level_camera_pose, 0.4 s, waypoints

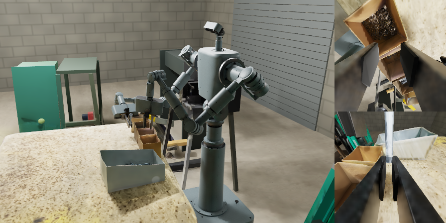R -227 723 1742, 32 35 -88, -94 -1 -35, 8. L -112 700 1672, -8 99 12, -97 -10 21, 33. Camera 887, 0 34 94, 100 0 0
R443681686532535412406499465008 L472675668492599512403490521033

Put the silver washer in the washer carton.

R443681686532535412406499465000 L452648672488595530421473555032
